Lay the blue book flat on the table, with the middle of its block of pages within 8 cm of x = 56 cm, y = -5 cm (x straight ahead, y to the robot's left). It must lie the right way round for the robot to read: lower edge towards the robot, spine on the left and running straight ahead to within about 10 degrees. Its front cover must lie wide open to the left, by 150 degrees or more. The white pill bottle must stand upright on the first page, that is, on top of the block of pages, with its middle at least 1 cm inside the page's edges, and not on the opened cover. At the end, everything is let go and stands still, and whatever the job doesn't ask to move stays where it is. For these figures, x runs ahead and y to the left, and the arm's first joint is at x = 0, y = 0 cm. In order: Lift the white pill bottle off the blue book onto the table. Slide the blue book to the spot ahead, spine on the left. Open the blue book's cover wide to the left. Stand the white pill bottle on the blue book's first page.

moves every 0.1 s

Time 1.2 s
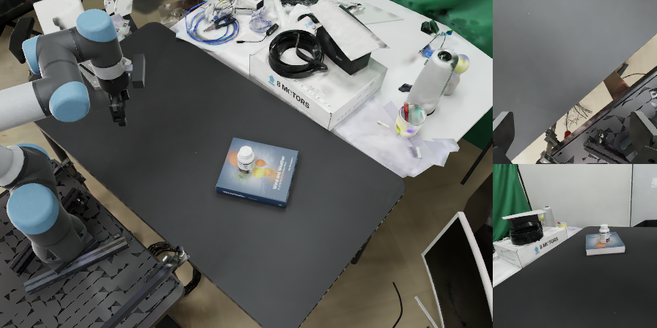C557 R416734441498600500510500400085

R514506502
R529512505500501500500
R551521508500502500500
R562525510500503500500
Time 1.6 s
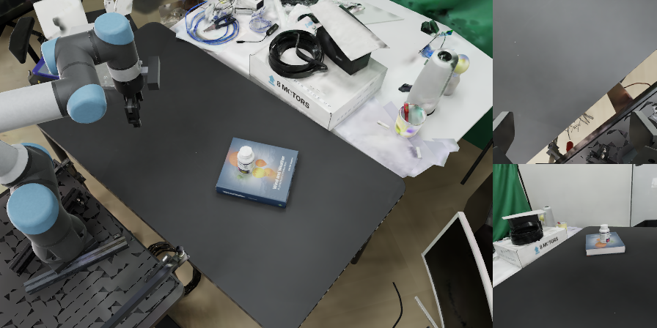C557 R425737443498600500509500400085

R570529511500503500500
R571530511500503500500
R571530511500503499500
R571530511500503499500
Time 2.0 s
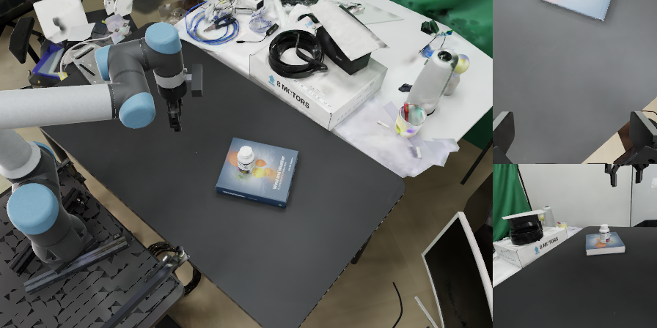C557 R454749448499600500504501400085

R570530511499503500500
R570530510499503500500
R569533510500503500500
R567536510500503500500
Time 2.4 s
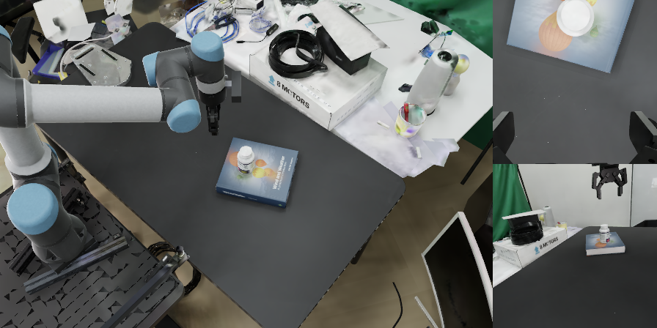C557 R479759452500600500501500400085

R562545509
R557550508499503500500
R543549506
R532542505
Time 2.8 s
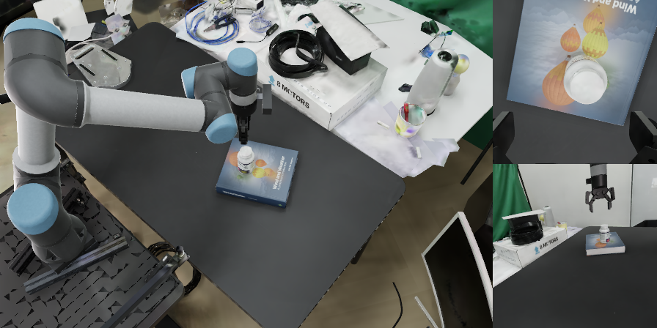C557 R496774455500600500498500400085

R515525502
R506512500
R499502498
R499502498
R499502498
R499502499
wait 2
R496513494
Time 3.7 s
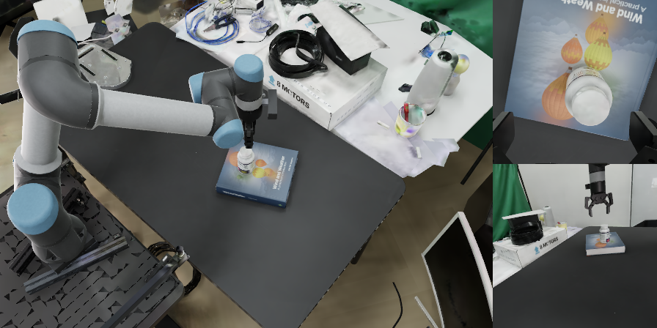C557 R500780455500600500498500400085

R492524489
R491538486
R492543488
R495546493
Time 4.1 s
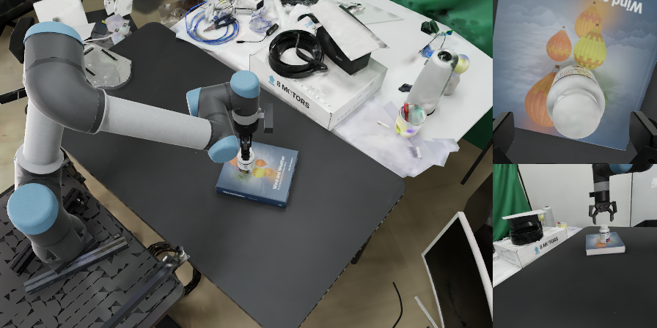C557 R498792451500600500498500400085

R497545497
R499537500
R499530500
R499516500
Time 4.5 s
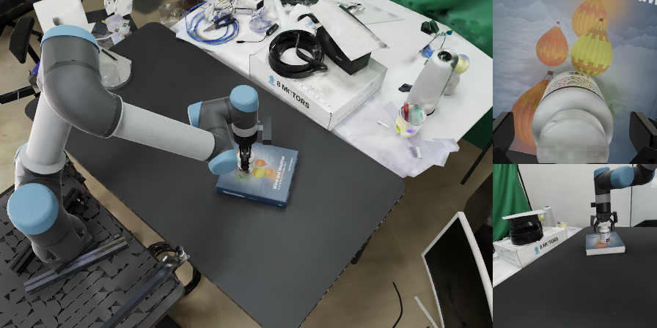C557 R497804451500600500498500400085

R500508500
hold
hold
hold
R500501500500501500460
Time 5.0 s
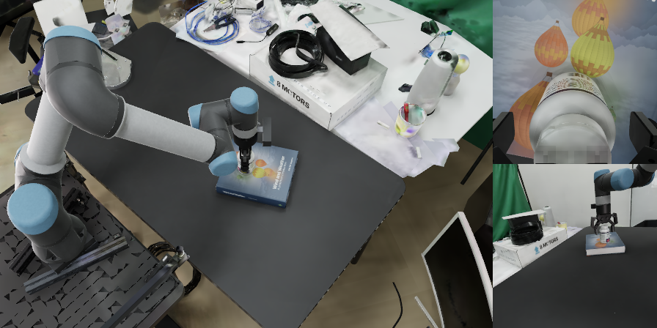C557 R497806451500600500498500400084

R500501500500501500460
R500500500500500500460
R500500500500500500473
R500500500500500500488
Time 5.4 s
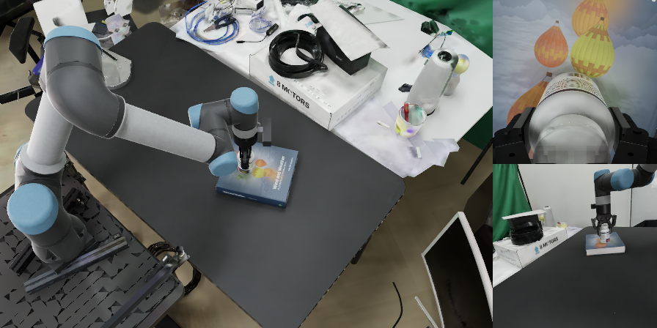C557 R497806451500600500497500400053

R500500500500500500487
R500500500500500500487
hold
hold
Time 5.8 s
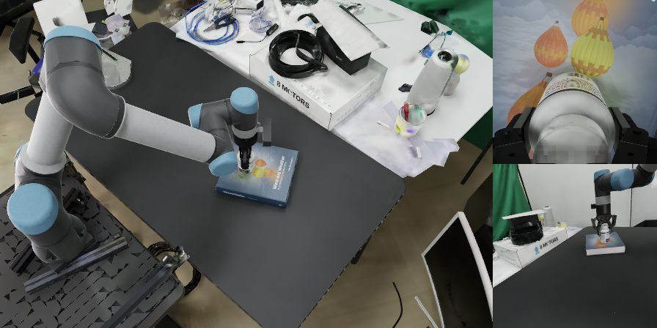C557 R497806451500600500497500400053

hold
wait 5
R496485498
R492471496
R469471487500502500490
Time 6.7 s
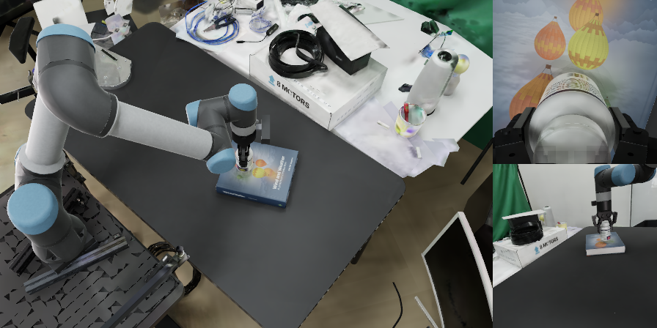C557 R496802450500600500497500400053

R449482478501503500490
R431493471501504500490
R432495471501504499490
R431497472500504499490
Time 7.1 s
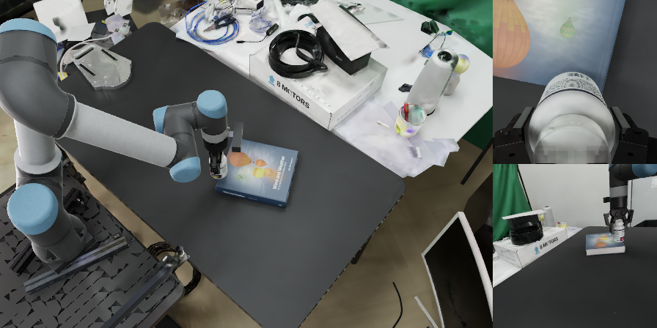C557 R472798440499600500492500400053

R431497471500505499490
R431498471500505499490
R432499471500505499490
R448515478500503499490
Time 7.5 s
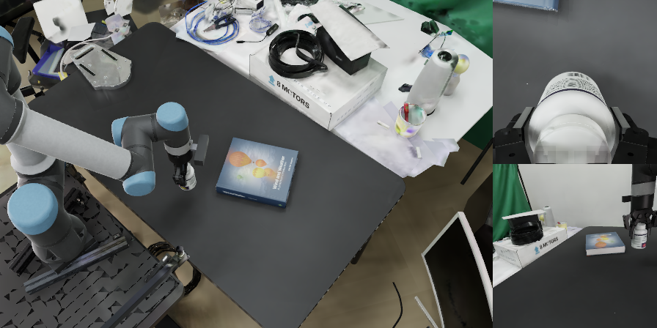C557 R448798430500600500487500401053

R463530484
R484543493
R493544496
R500534500
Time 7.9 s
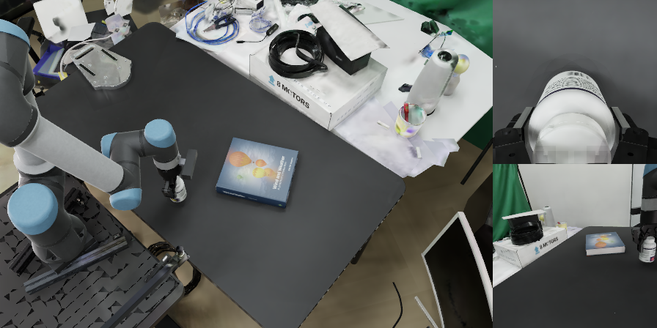C557 R441810427500600500486500401053

R499525500
R500510500
R499505500
hold
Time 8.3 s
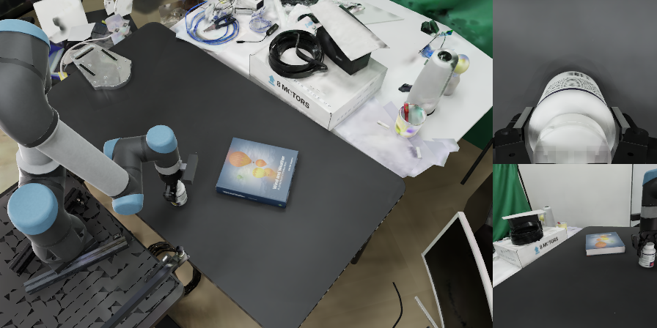C557 R441817427500600500486500401053

hold
R500499500500500500520
R500499500500500500520
R500499500500500500520
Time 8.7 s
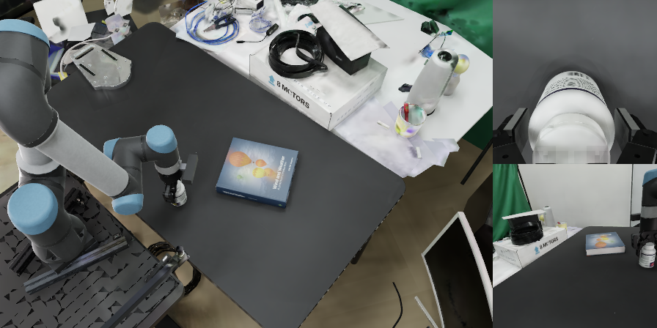C557 R441817427500600500486500401068

R501499500500500500509
hold
hold
hold
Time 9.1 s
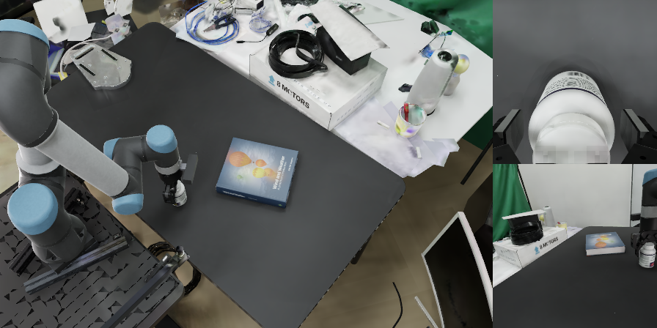C557 R441817427500600500486500401072

hold
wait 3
R500485500500500500513
R500471500500500500513
R506450502501501499511
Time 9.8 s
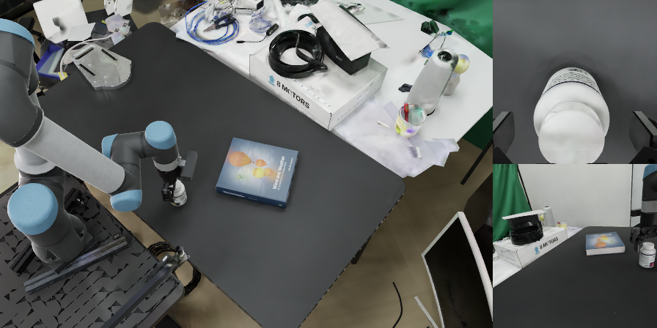C557 R441810427499600500486500401085

R512441503
R535455510504503499500
R554477516507504499500
R569497520510506498500
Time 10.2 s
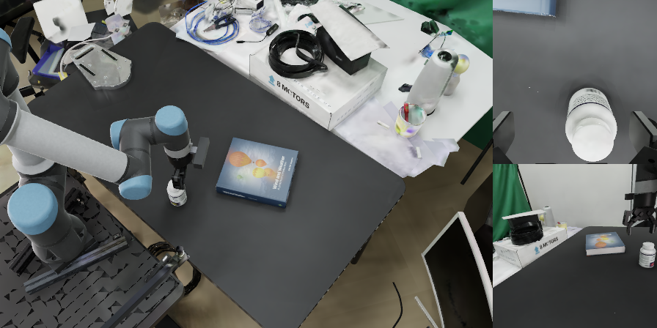C557 R454796431501600505482506402085

R569500520509506498500
R567507519509506498500
R565512519509506499500
R544524513506504499500
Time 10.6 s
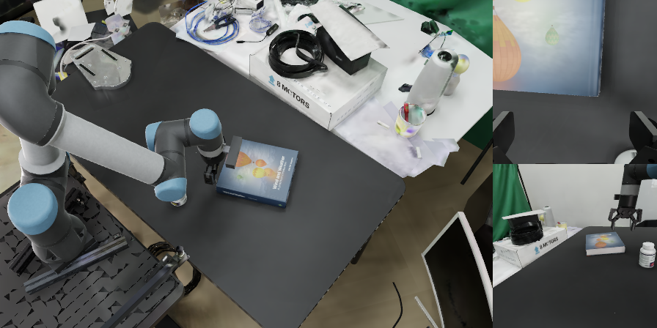C557 R478798437504599516476517404085

R524533507503502500500
R505526502
R501513501
R499502501
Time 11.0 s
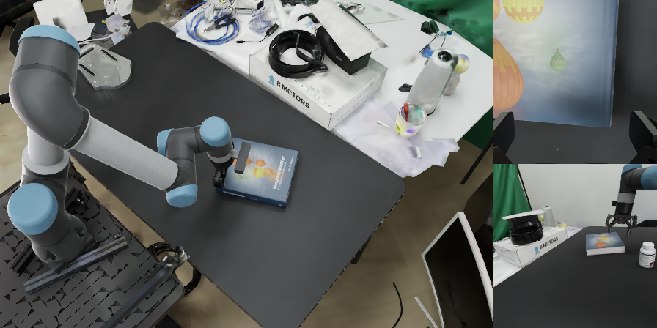C557 R482805438505598518475518405085

R499502501
R499502501
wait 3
R500515501
R501529501
R501540501
R501538502
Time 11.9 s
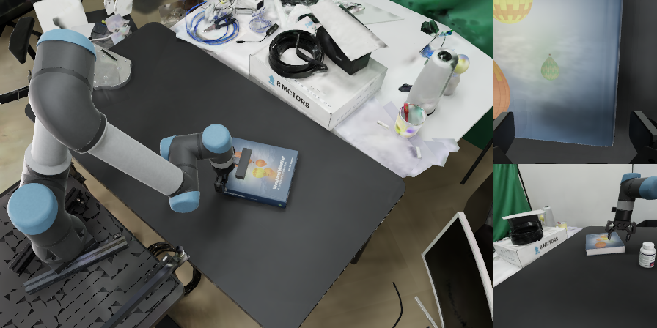C557 R482813439505598518475518405085

R501524506
R501511509
R500500514500503500500
R499500515500505500500
